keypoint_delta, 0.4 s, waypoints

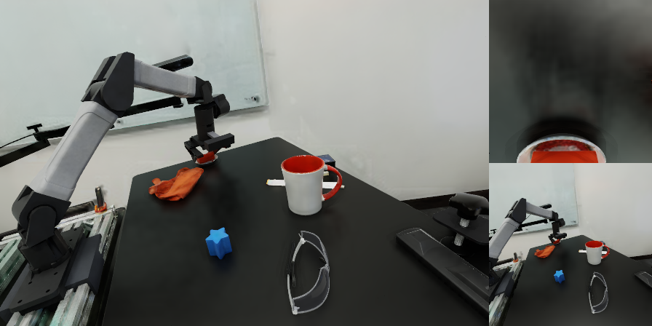R -198 300 790, -14 98 15, -81 -3 -58, 74. Camera 335, -6 41 91, 99 16 0

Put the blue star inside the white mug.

R516447424548492485541515497
